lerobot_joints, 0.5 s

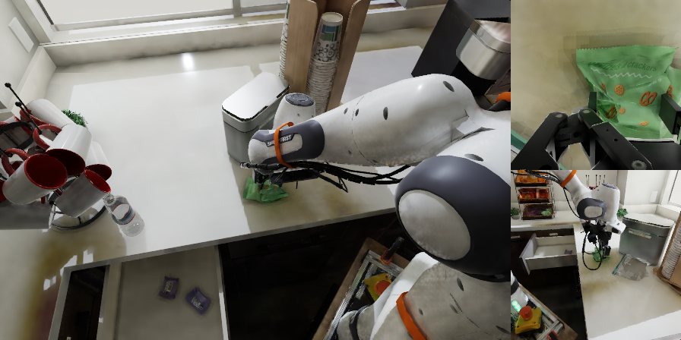R joints -4 0 -23 -142 16 144 -1, 440 -190 34, 11 13 -99, 61 77 17, 63. Camera 183 229 789, 36 -47 -81, -81 -59 -1
{"j1.pos": -3.8, "j2.pos": -0.4, "j3.pos": -22.6, "j4.pos": -142.3, "j5.pos": 15.6, "j6.pos": 143.6, "j7.pos": -0.9, "grip.pos": 71}

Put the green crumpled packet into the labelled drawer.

{"j1.pos": -4.0, "j2.pos": -1.8, "j3.pos": -22.7, "j4.pos": -142.1, "j5.pos": 14.0, "j6.pos": 142.0, "j7.pos": 0.7, "grip.pos": 69}
